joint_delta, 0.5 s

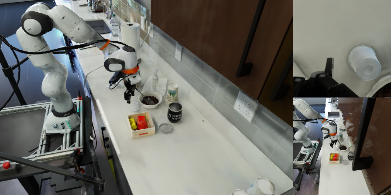R joints -5 -13 0 -153 2 140 21, 403 -31 93, -1 2 -100, 48 87 1, 74. Camera 260 -1049 925, 18 76 -63, 97 -23 0

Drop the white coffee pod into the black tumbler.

R525554478532484525247501
